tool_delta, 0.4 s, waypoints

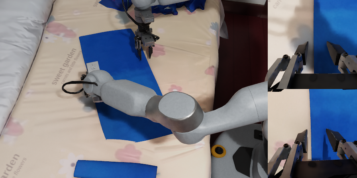R 57 971 1019, 7 97 -25, -96 0 -27, 44. L -165 971 798, -16 82 55, 96 1 28, 43. Camera 1005, 0 76 65, 100 0 0

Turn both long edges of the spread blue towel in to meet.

R497495513501500500499 L492501511500500500499
